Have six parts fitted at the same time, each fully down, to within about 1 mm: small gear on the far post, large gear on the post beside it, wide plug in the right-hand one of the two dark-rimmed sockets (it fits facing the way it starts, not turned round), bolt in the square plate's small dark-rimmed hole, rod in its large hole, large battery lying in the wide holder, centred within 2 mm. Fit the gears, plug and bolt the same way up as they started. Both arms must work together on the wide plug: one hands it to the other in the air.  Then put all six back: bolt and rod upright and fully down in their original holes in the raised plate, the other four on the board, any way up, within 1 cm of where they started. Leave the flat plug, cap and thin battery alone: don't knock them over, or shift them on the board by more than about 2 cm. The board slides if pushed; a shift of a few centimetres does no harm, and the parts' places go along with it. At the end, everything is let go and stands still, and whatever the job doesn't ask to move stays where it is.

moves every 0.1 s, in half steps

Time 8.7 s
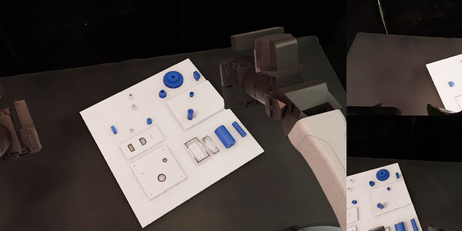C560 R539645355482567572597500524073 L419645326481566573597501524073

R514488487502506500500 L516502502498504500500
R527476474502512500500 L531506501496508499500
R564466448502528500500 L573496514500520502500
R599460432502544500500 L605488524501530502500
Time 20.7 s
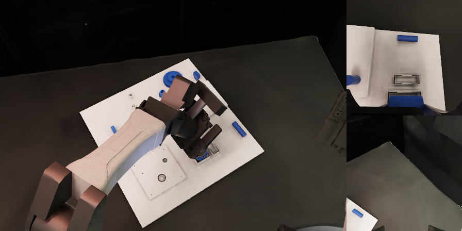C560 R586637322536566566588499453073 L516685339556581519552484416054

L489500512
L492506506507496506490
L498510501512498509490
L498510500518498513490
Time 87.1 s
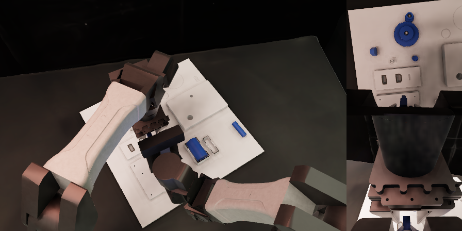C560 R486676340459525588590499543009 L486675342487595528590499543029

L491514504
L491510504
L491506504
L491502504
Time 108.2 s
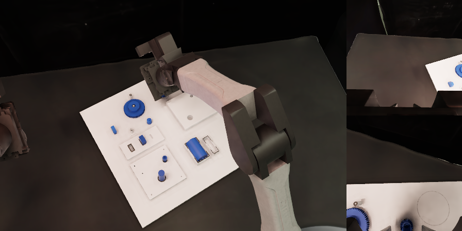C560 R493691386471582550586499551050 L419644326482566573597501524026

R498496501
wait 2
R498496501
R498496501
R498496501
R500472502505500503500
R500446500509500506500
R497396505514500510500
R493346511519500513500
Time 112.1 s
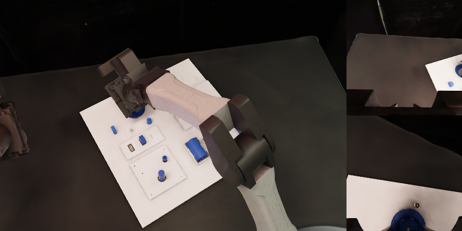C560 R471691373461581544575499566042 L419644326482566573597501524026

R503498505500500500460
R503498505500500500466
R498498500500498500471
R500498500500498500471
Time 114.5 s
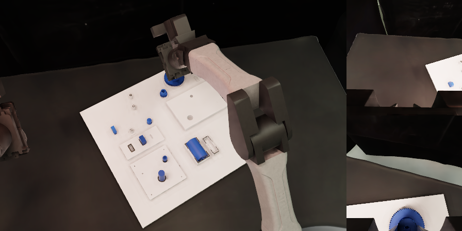C560 R501690400474580554590500544030 L419644326482566573597501524026

R497510495
R497508495
R497508495
R497508497
R497506497
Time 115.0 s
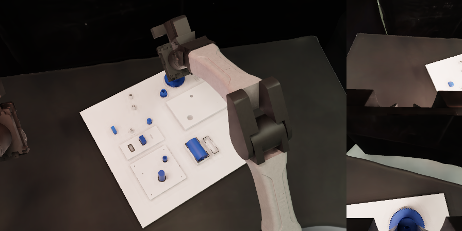C560 R501691400474580554590500543030 L419644326482566573597501524026

R497504497
R497502497
R497502497
hold
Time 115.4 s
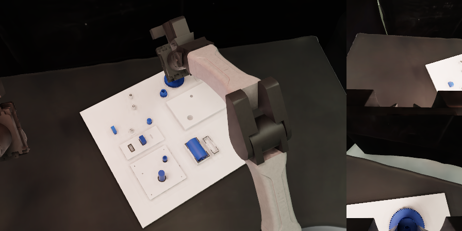C560 R501691399475581554590499543030 L419644326482566573597501524026

hold
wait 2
R500500500498500500517
R500500500498500500517
R500498502500500500516
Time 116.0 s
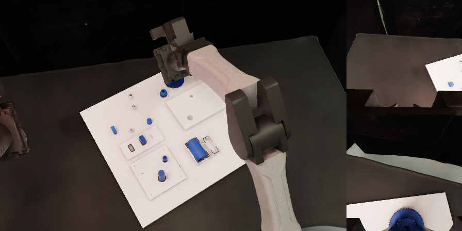C560 R501692399475581553590499543047 L419644326482566573597501524026

R500494502
R500492502
R498492501
R500492502
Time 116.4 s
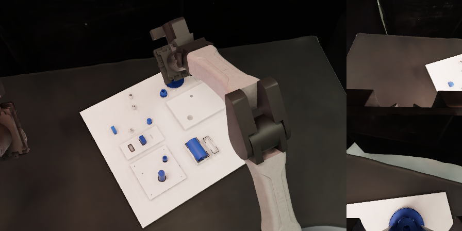C560 R501692399475581553590499543046 L419644326482566573597501524026

R499492504
R497492503
R497492503
R498466501505500503500
R500440502507500504500
R496384507515500508500
R492330517522500512500
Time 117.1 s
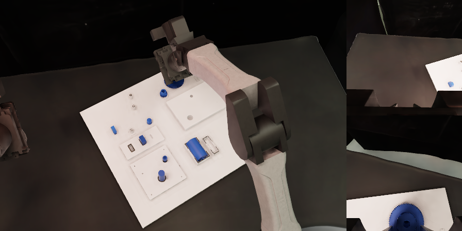C560 R502690397477583550590499543046 L419644326482566573597501524026

R472338479522498512500
R457372432518496511500
R445428381507492506500
R441484354496490501500
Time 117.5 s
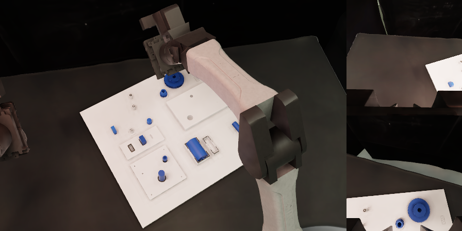C560 R494671386471578555588500547046 L419644326482566573597501524026

R446516351490494500500
R453518357492496500500
R455510363496498501500
R454504367499498504500
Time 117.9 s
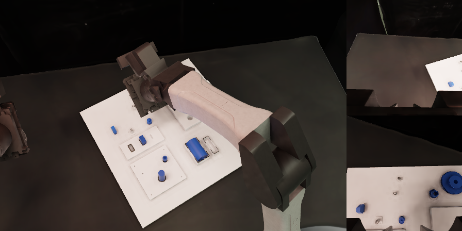C560 R484677361470583548585501553046 L419644326482566573597501524026

R462512388499500504500
R473524409497502503500
R492538447496506499500
R508546475495506495500
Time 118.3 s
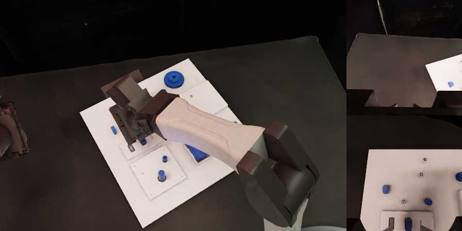C560 R478682347469584545584502555046 L419644326482566573597501524026

R512530493499506498500
R511522497
R514522495
R512520495
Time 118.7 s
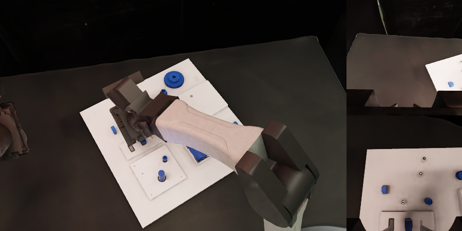C560 R478682347469583546585502553046 L419644326482566573597501524026

R512520495
R512520495
R509516496
R506508499
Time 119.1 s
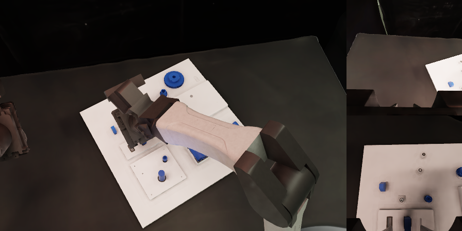C560 R479685346470584545585501553046 L419644326482566573597501524026

R504502501
hold
hold
hold
R501512502499500498483
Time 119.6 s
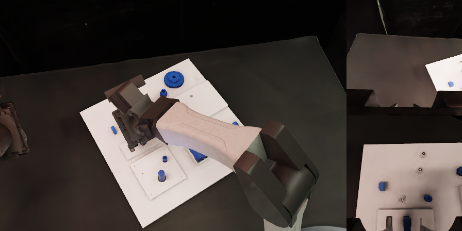C560 R479685346471584545585501553040 L419644326482566573597501524026

R501526502497500495483
R501532502496500493500
R504534501496500493505
R501524502
